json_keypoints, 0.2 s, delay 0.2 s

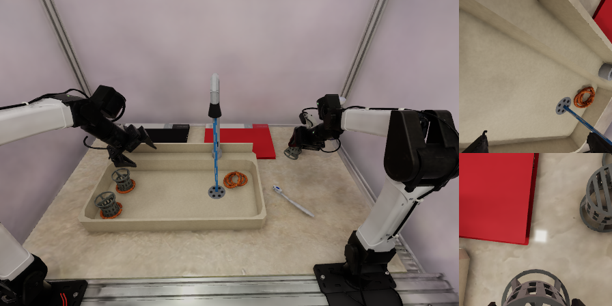R 426 -347 115, 52 30 -80, 9 -95 -30, 45. L 341 189 162, 24 -45 -86, 42 -75 51, 78. Camera -199 -35 638, 75 -7 -66, -7 -100 2
{"right": {"points": [363.9, -383.3, 211.1, 423.4, -316.2, 125.0, 429.4, -377.8, 105.6]}, "left": {"points": [312.1, 243.8, 264.6, 361.1, 152.7, 186.6, 320.5, 226.1, 136.5]}}

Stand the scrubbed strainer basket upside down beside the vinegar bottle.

{"right": {"points": [385.0, -408.1, 181.9, 450.6, -389.4, 82.7, 452.0, -409.3, 81.9]}, "left": {"points": [327.5, 272.8, 254.3, 360.2, 212.9, 144.0, 312.2, 297.3, 127.9]}}
